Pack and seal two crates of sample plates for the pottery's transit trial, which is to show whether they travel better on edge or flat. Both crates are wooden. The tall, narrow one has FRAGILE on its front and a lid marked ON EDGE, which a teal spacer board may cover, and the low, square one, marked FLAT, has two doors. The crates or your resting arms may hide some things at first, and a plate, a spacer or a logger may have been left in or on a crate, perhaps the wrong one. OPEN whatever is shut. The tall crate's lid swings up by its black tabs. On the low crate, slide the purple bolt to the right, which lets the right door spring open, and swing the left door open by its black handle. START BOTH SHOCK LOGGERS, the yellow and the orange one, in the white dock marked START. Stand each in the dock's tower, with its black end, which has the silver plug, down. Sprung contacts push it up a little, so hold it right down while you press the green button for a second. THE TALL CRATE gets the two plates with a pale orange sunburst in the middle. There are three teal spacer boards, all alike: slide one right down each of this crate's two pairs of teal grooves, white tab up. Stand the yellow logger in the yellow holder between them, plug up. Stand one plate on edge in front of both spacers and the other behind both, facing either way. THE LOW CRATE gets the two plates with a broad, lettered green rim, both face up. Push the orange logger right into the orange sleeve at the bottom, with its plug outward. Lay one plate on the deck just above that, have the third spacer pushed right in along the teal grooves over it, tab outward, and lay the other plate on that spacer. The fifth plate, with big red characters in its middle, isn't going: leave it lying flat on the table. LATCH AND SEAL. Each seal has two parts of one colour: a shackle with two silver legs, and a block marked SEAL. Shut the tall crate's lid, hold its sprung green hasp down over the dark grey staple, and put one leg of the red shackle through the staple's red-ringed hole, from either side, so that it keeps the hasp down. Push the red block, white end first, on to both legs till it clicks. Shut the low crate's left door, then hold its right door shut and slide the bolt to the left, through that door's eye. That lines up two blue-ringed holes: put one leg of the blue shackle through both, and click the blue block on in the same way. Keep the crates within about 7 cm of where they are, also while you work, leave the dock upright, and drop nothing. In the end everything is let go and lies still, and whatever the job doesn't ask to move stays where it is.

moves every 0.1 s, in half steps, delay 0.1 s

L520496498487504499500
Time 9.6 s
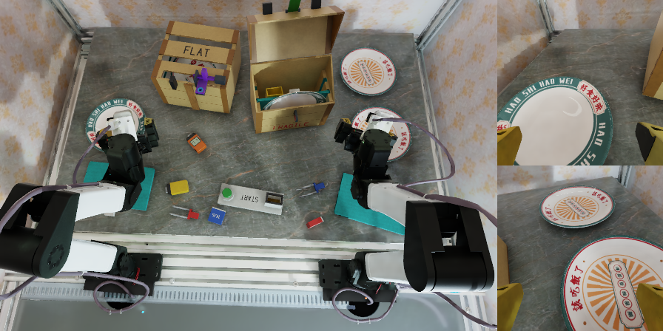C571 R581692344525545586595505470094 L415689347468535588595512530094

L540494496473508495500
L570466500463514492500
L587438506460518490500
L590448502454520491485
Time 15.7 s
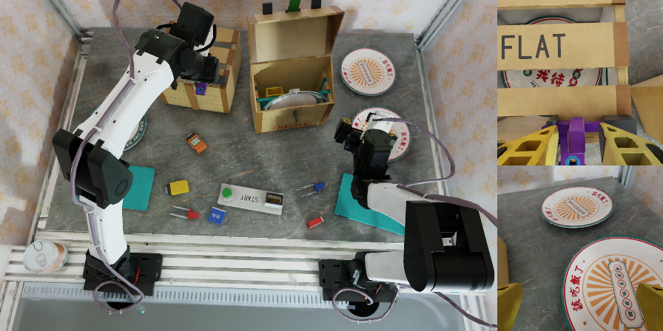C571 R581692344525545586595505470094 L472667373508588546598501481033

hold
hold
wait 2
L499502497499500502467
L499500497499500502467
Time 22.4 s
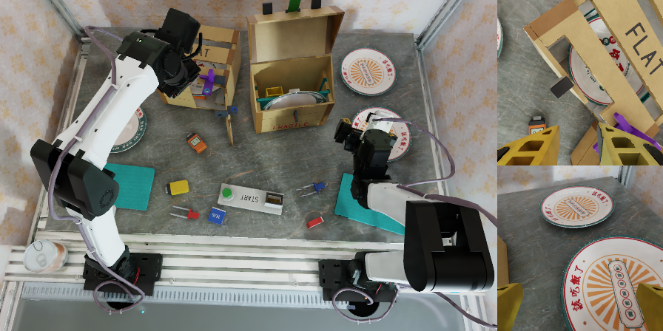C571 R581692344525545586595505470094 L456665364491591541572477566030

L464496509501490498500
L465494507501490498500
L465494507501490498500
L465492507501490498500
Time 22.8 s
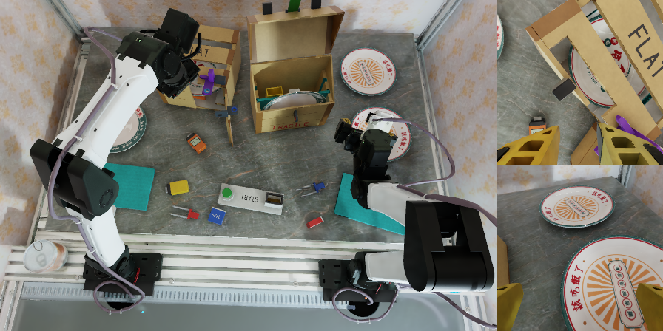C571 R581692344525545586595505470094 L455665364491591541571477566030

L470494508501490498500
L482492503503494499500
L496494500
L501494498
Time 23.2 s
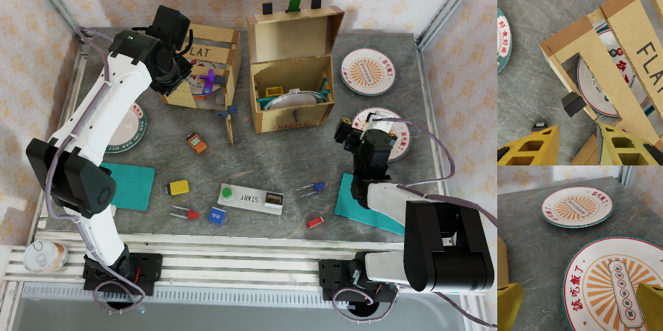C571 R581692344525545586595505470094 L451665366489591540568477570030

L501492498
L501490498
L501490498
L501488498
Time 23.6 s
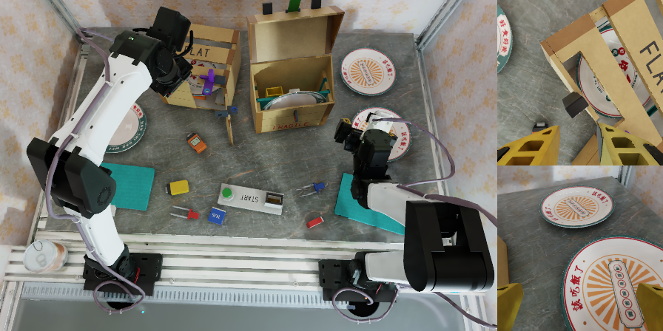C571 R581692344525545586595505470094 L451666365489591539568478570030

L500486500
L500486500
L498486499
L498488499
L497490501
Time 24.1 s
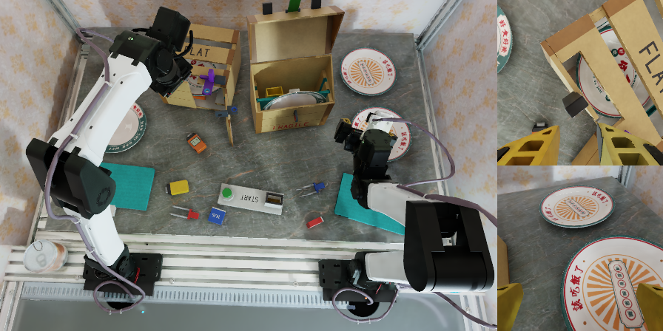C571 R581692344525545586595505470094 L451665365490591540568477570030

L499496502
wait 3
L502512515502502501500
L505524531506504501500
L505536534505504503500
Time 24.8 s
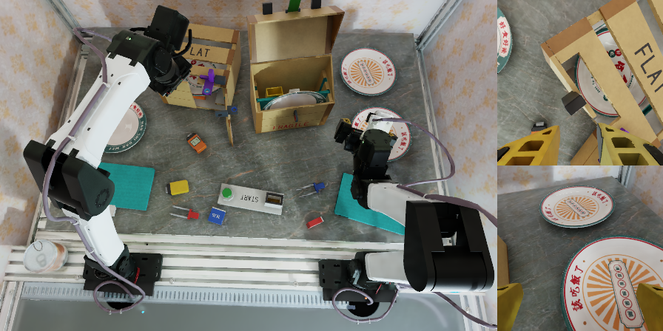C571 R581692344525545586595505470094 L451664366490590542568475569030

L502552532501506503500
L497566524494504506500
L493574519491504507500
L493568515491502507500
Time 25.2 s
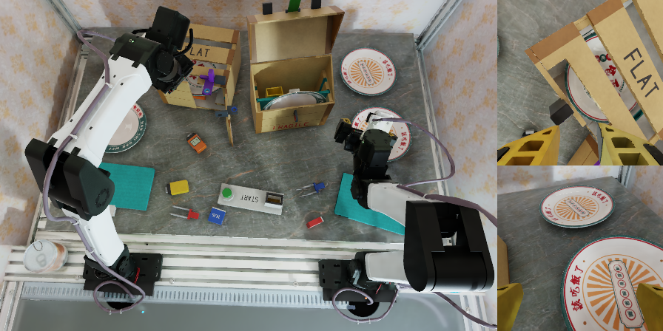C571 R581692344525545586595505470094 L452666369492588546568472567030

L493560512489502507500
L488528500495512509500
L483500490502522513500
L475504476500536519500
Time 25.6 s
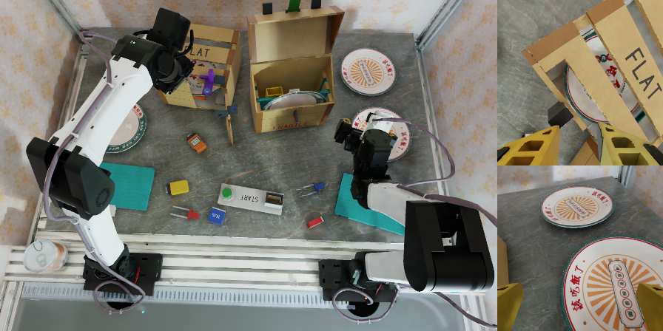C571 R581692344525545586595505470094 L452667369492588546570472566030

L468506464497544524500
L462502466499550525500
L461500472499554525500
L457504479497558524500
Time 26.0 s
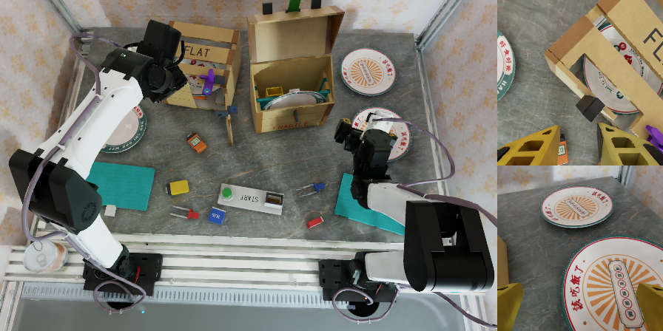C571 R581692344525545586595505470094 L447668363490588546583482553030

L455508485496560523500
L454512491494560525500
L455510494496558526500
L456506499496558526500
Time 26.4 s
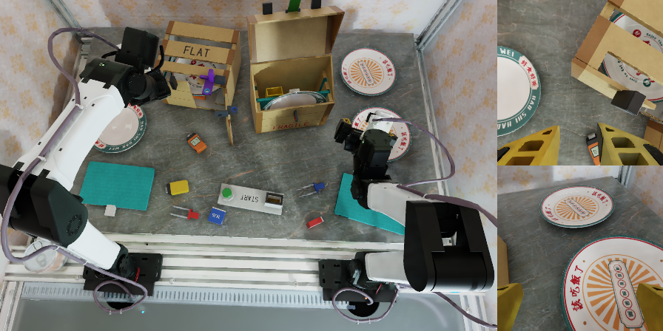C571 R581692344525545586595505470094 L438668360490588546595494532030

L456502504496558526500
L461506518497552521500
L468514525496546519500
L479520527495538513500
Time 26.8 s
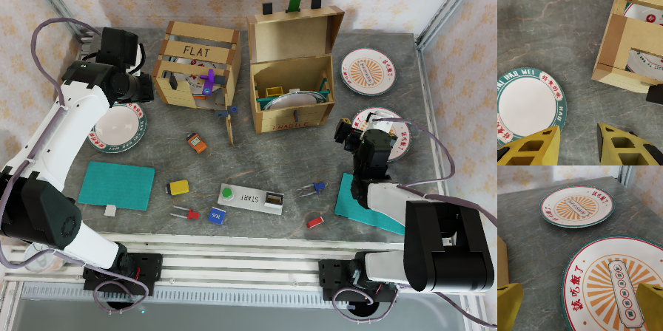C571 R581692344525545586595505470094 L430668360488588546599508511030

L492520525495530509500
L496526519492522505500
L496528514491516504500
L494528510492510502500
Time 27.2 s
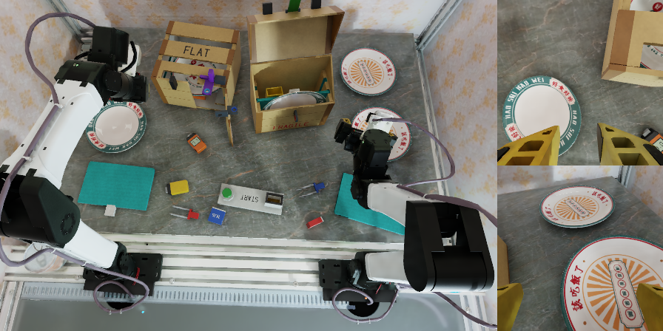C571 R581692344525545586595505470094 L426669361488588546599514500030

L492528509492508502500
L491530507490506501500
L489532503489506503500
L490534501487506502500
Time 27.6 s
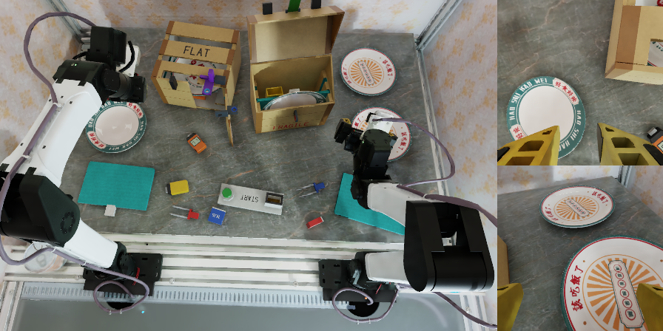C571 R581692344525545586595505470094 L425669361487588545599516498030

L495534501488506500500
L497534501488504500500
L499534502488504500500
L502534501488504500500
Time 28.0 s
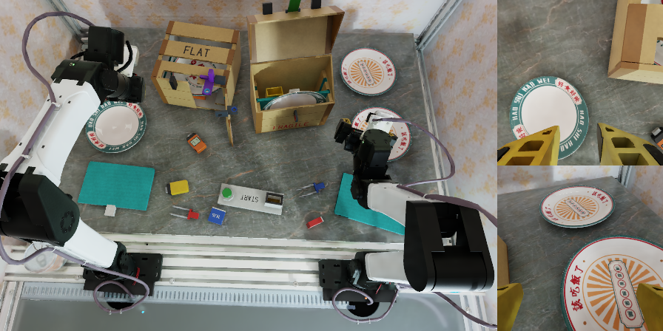C571 R581692344525545586595505470094 L424670361487588545599516497030

L502532501488504500500
L502532501489504498500
L500526500491504499500
L500512500494504499500
hold
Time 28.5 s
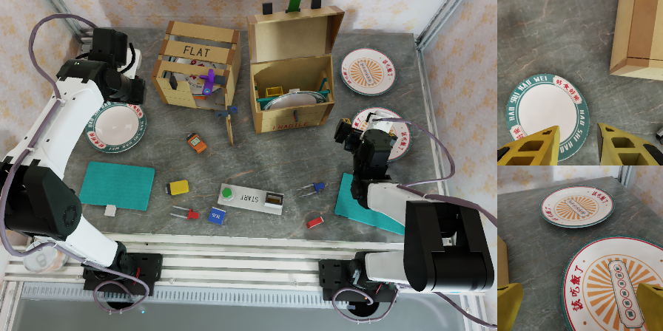C571 R581692344525545586595505470094 L423674361486590542598517496030

hold
L503496502
L503496502
hold
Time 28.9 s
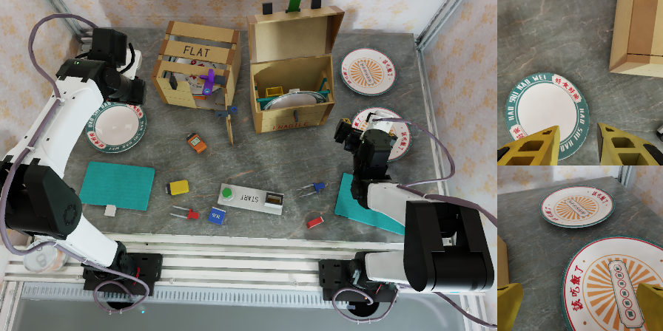C571 R581692344525545586595505470094 L424674361487590541598517494030

hold
hold
L509498489497486498500
L519496476490474497500
L530482481495460490505
